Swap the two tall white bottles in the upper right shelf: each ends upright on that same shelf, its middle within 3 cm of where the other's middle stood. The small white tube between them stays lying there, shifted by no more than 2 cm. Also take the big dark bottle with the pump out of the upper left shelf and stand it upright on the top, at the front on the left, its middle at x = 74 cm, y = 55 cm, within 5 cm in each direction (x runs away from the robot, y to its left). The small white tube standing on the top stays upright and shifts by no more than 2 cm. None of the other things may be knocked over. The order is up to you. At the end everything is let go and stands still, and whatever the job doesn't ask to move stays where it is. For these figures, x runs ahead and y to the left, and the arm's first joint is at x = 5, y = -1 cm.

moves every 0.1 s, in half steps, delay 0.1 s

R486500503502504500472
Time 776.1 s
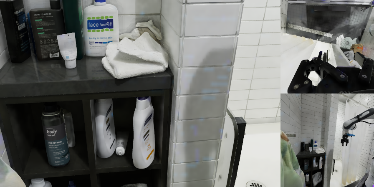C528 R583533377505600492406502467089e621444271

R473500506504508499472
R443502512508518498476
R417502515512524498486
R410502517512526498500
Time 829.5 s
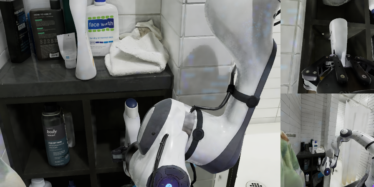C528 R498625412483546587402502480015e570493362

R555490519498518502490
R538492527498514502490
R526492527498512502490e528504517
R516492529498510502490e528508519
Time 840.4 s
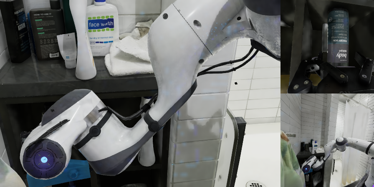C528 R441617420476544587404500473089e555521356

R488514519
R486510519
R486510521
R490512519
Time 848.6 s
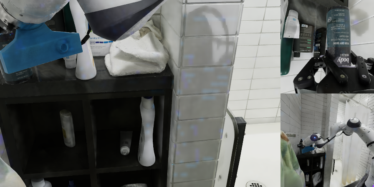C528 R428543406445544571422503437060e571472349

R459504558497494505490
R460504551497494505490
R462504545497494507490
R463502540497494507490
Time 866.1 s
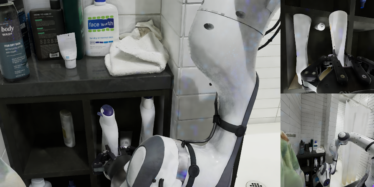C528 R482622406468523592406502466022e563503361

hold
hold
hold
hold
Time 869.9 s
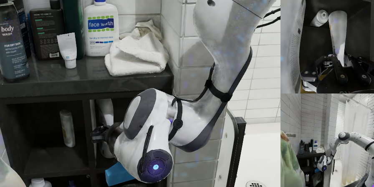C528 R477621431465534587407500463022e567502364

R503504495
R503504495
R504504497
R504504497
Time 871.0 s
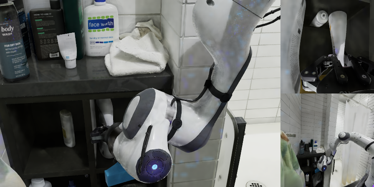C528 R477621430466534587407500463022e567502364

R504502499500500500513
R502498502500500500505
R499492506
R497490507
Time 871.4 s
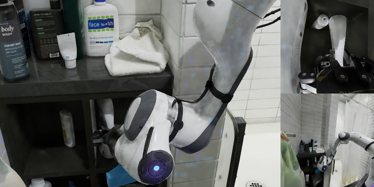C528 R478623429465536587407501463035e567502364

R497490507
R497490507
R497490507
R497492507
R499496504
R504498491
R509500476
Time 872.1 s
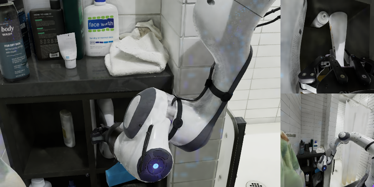C528 R477621430466535587407501463035e567501364

R520498449
R530496426
R538490408
R544486399
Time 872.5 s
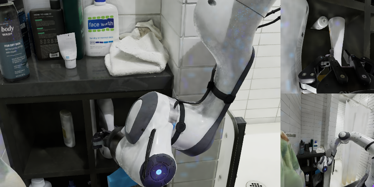C528 R479623425465536587407502462035e567500363

R541484414
R543480413503502504540
R543478411503502505540
R542478409503502505540
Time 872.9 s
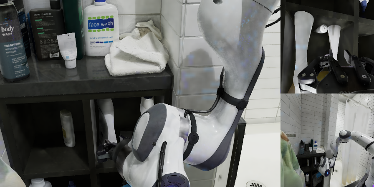C528 R484623413466536587407502462043e567496362

R532480430503500505540e507474492
R528478437503500504531e507478496
R525478446501502504521
R526480450501502504511
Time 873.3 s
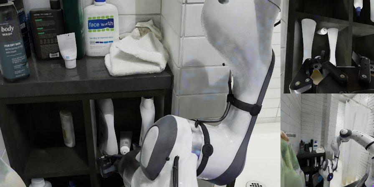C528 R488622403465536587408502462083e567494361

R527482455
R525482462
R522482467501502506500e516494509
R515484476501502506500e519498512
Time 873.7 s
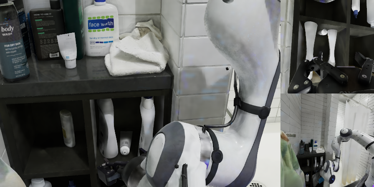C528 R490621396465536587408503462089e568492360

R514484479501502506500
R514488481
R512490477
R509490476
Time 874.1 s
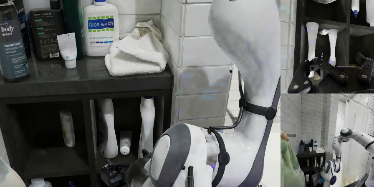C528 R492620394466536587407502463089e569492361

R508490478e515506511
R505490485e515506511
R504492489
R503496493
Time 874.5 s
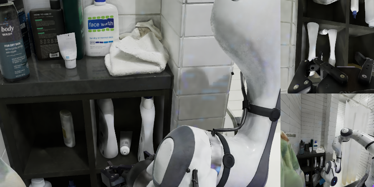C528 R493619392466536587407502463089e569492361

R501496494
R500496492
R498500492
R499502494
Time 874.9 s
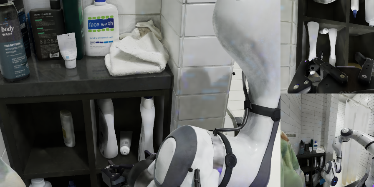C528 R493618392465535587407501463089e570492362

R500504498
hold
hold
hold
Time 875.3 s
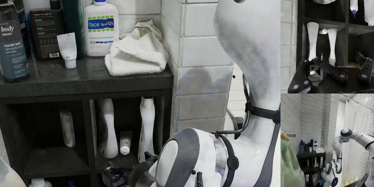C528 R493619391465534587407501463089e571493363

hold
hold
hold
hold
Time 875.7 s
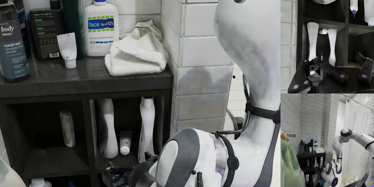C528 R493619391465534587407501463089e571493363

hold
hold
hold
hold
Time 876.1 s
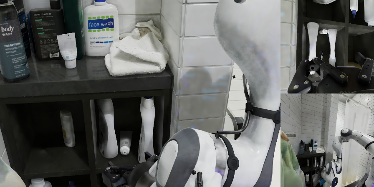C528 R493619391465534587407501463089e571493363

hold
hold
hold
hold
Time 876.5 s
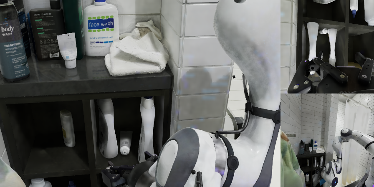C528 R493619392465534587407500463089e571493363

done
